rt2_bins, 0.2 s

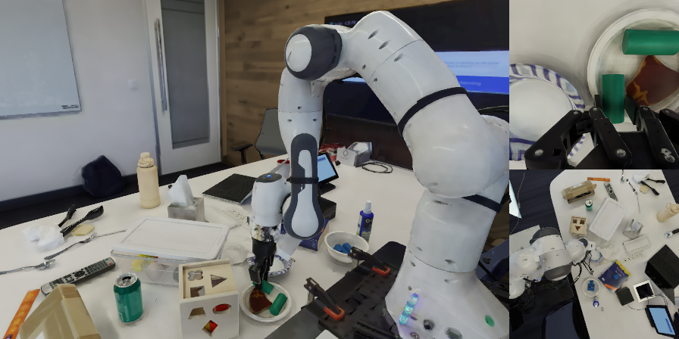R 412 47 32, -1 2 -100, -35 94 2, 37. Camera -98 565 661, 69 -64 -34, -67 -74 2

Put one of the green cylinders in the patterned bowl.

0 128 128 127 128 128 128 149
